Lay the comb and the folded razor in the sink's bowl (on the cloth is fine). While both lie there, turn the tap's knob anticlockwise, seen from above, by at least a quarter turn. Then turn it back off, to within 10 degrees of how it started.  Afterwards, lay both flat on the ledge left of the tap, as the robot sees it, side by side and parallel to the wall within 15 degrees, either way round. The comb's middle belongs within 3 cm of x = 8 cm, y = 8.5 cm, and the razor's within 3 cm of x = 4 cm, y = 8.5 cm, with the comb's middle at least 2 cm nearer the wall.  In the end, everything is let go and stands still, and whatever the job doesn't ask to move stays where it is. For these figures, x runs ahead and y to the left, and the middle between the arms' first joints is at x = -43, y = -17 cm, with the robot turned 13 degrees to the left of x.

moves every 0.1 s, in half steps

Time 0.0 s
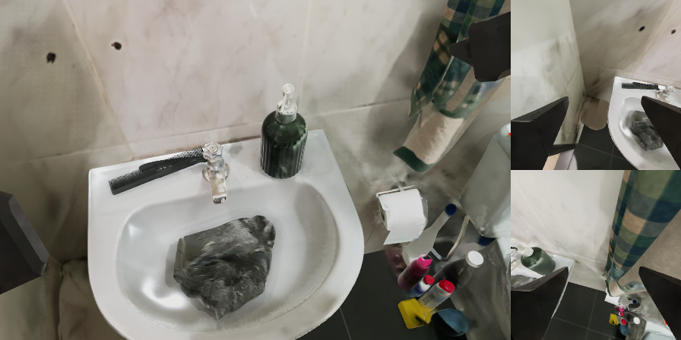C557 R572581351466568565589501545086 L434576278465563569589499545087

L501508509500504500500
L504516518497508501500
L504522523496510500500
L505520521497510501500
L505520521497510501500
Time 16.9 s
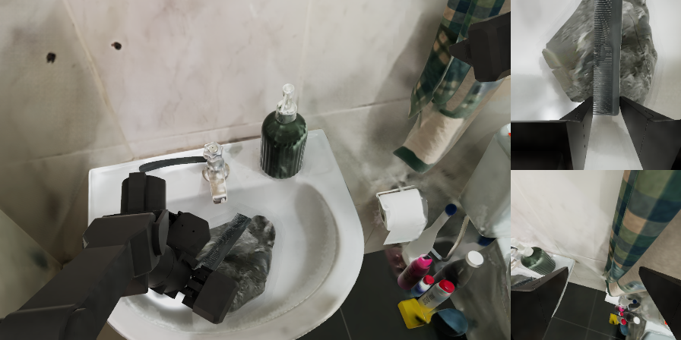C557 R572581351466568565589501545086 L475659295521597511586487451028

L502510501
L501510498
L500510500
L500508500
L500504500500500500516
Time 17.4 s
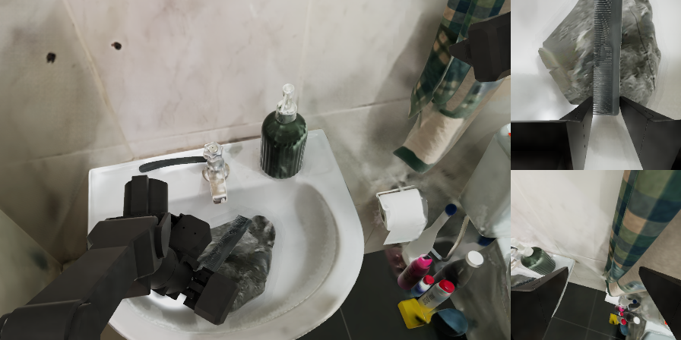C557 R572581351466568565589501545086 L475661295521597511586487451030

L501502498500500500516
L501502498500500500510
hold
hold
hold
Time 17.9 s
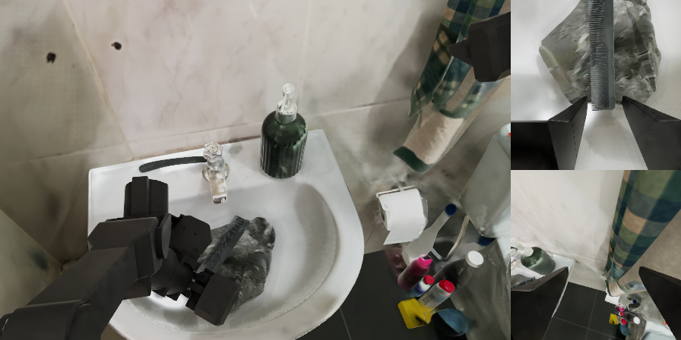C557 R572581351466568565589501545086 L475661295521597511586487451041

hold
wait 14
L499488502
L499476502
L499468504
L499468504
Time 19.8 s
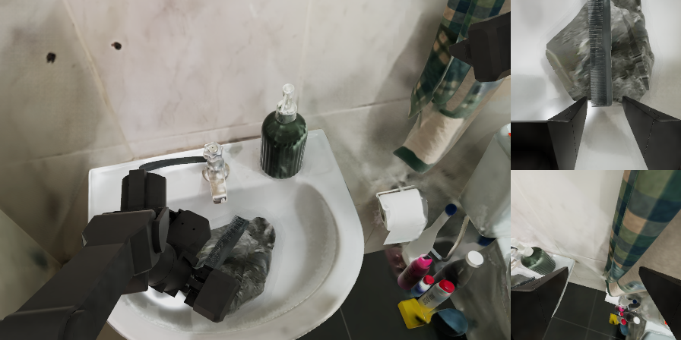C557 R572581351466568565589501545086 L475657295521597511586487451041

L499480502
L498486512504498500509
L494486521510496497509
L494482528511496498500
L492482527510498497500
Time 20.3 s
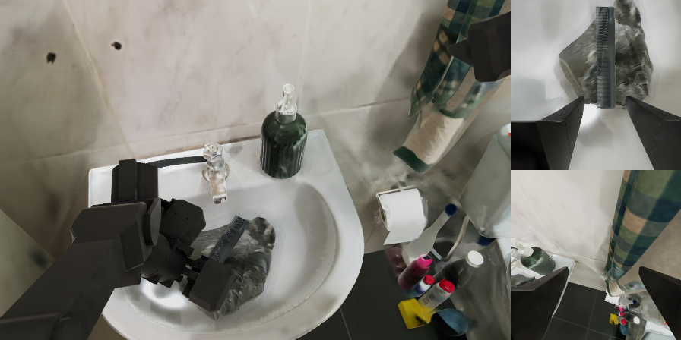C557 R572581351466568565589501545086 L474653299522596517587489452050

L495482526510498497500
L492482527510498497500
L493484525509498499500
L495488519507498498500
L495490519505496498508
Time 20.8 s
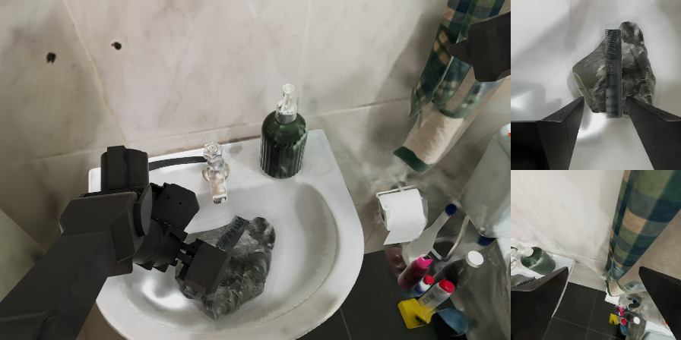C557 R572581351466568565589501545086 L472649305523594524588490453052

L495486524507498498508
L494484528510498497500
L492484527510496497500
L492484527510496497500
L494484528509496499500
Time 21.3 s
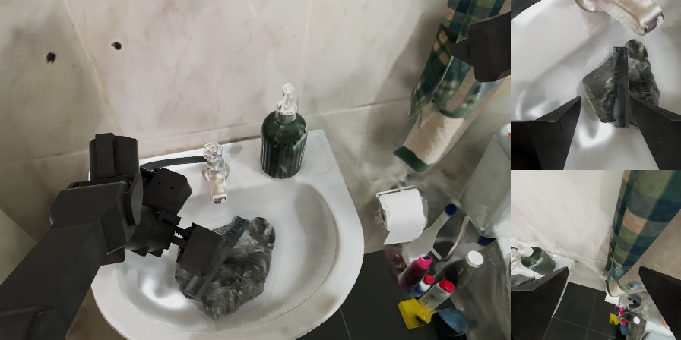C557 R572581351466568565589501545086 L470646311524592532589492455057

L492486527509498499500
L495488519509498499500
L495490519507498498505
L493490525510498497505
L491486529510498497500
